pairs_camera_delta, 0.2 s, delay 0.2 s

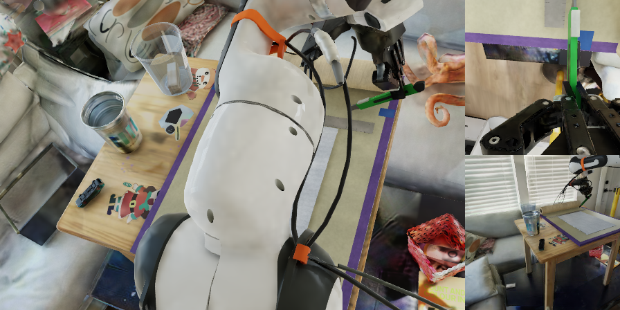R 292 -113 752, 47 66 58, 38 -75 55, 8. Camera 724, -22 -52 -82

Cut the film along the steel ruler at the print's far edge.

position x=+1 y=-3 z=-2 rotation rx=+0.3 ry=+0.0 rz=+0.0 grip=-7
